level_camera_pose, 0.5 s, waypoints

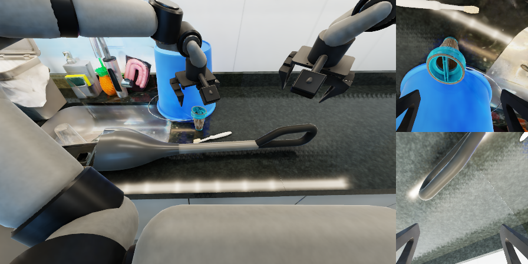R 271 205 350, 12 97 22, -78 -4 63, 89. L -14 283 429, -7 98 16, -90 0 -43, 89. Base. Camera 431, 0 71 70, 100 0 0
R568551337512597522422496563089 L497571357493598516410500457089 B500500500

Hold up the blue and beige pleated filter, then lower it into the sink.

R567554339512598513434498575089 L501578360494599512411500454089
